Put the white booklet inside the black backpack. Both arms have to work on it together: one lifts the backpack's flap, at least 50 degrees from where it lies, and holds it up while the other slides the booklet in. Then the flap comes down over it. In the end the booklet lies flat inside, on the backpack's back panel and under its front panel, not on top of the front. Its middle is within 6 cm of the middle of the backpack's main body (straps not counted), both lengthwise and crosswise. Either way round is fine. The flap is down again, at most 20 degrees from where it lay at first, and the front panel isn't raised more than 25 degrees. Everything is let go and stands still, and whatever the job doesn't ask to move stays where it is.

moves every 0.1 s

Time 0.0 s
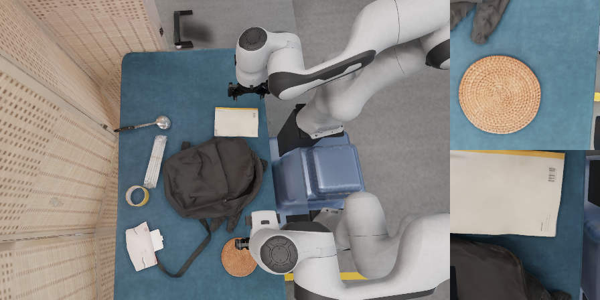C575 R521726357505600500600495505085e635637364 L524721232499600500600501506085e644638240

R497508501500508500500 L500501509503507502477
R493516501500516500500 L499503519506514504477
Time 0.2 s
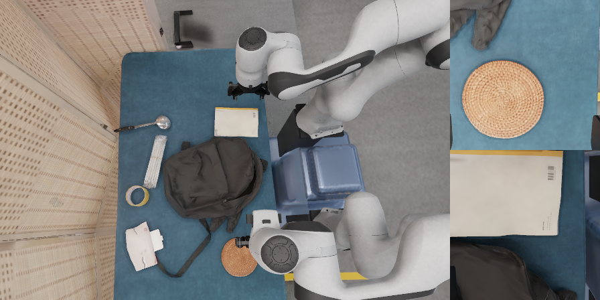C575 R520727357505600499600495496085e634637364 L524721235498600502600502499077e644639239

R491521502501518500500 L499506524508515506480
R491519501501517501500 L499508522507515506489
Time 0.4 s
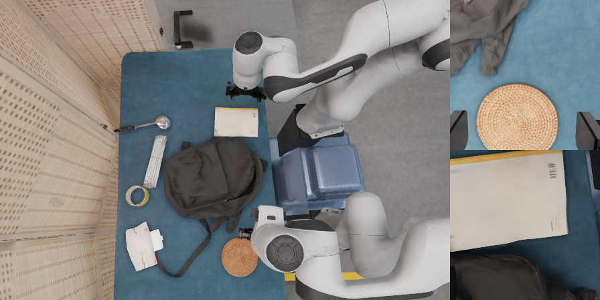C575 R518732358505600499598495483085e631636362 L524722240494600508599507487063e646640236

R492516501501517501500 L499509522507516505500
R492517501500518501500 L499510523508516505500
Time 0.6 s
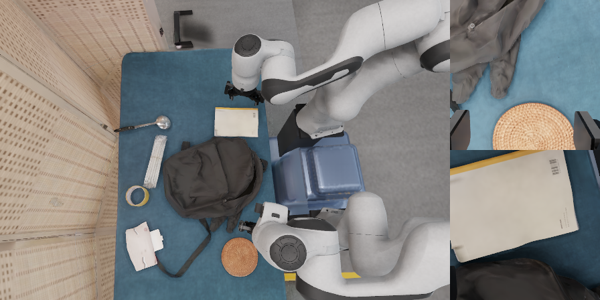C575 R517735358504600499595496470085e629635361 L524724244492599514596511475062e647640233

R491518501500518500500 L499512524508515505500
R492518501501518500500 L499515523507515505500
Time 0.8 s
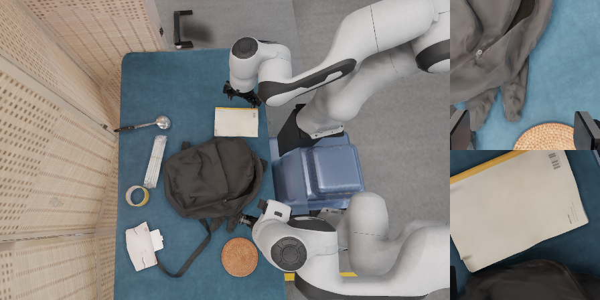C575 R515739358504600499590496457085e625634359 L524727249491597520592516465062e647640229

R493517501501517500500 L499519526507515505500
R492517501501517501500 L497522528508515506500
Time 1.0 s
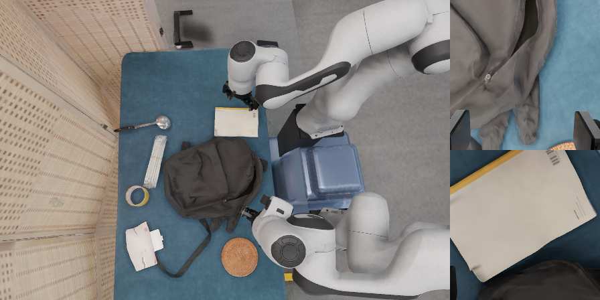C575 R514742358503600499584497445085e622633358 L524730255489596526587522456062e646640226

R493515502500516501500 L497525527507513505500
R494513501500513501500 L497526525506511504500
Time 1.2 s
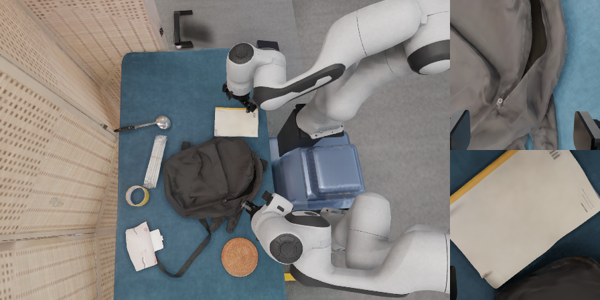C575 R512745359503600499577497436085e620632358 L523736260489594532582527449062e642639223

R495510500500511500500 L497523522504510503500
R495510501501511500500 L497524522504507502500
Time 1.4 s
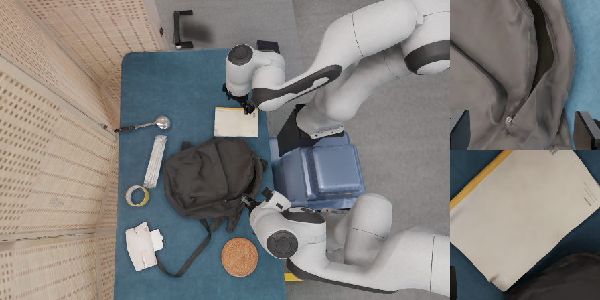C575 R512747359502600499571497430085e618632357 L523741265490593535577530444062e637637221

R494511501501512500500 L497526522503505502500
R494511501501512501500 L497529522503505502500
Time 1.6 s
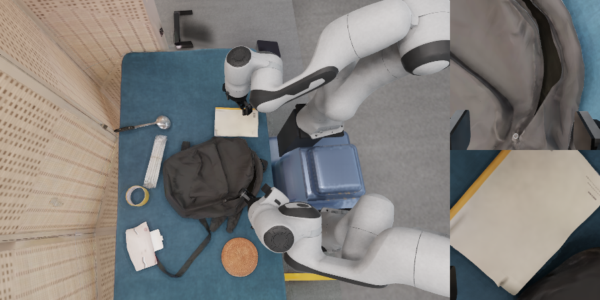C575 R511749359502600499564498423085e615631357 L523746270490592537575532442062e631635221

R497507500500507500500 L498518513501502501500
R497507500500507500500 L497517512
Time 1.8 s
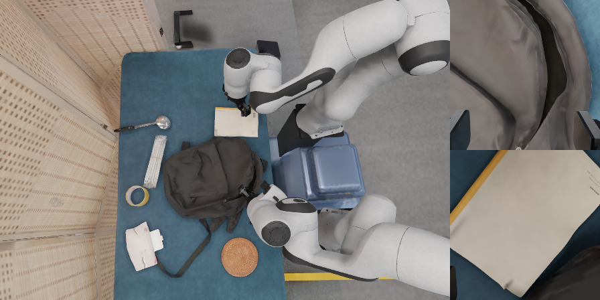C575 R510751359502600499560498420085e613631357 L522750272490592538574532441062e625633222

R495509501500510500500 L496522514
R494512501500511500500 L497534519
